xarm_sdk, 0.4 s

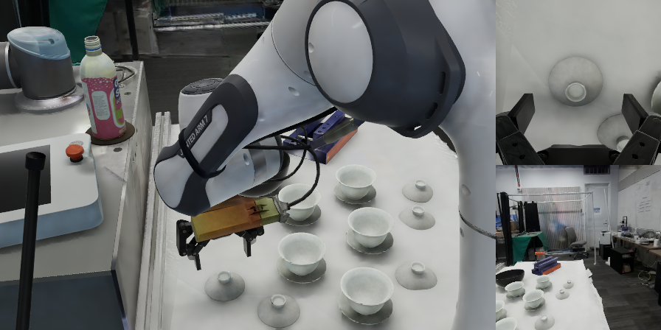R 455 309 59, 0 -2 -100, 37 -93 2, 85. Camera -253 203 732, 83 6 -55, 5 -100 -4
arm.set_servo_cartesian([455.5, 308.7, 58.9, 178.8, 0.2, 21.5])
arm.set_gripper_position(849)

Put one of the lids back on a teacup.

arm.set_servo_cartesian([448.1, 307.7, 37.1, 180.2, -0.2, 21.0])
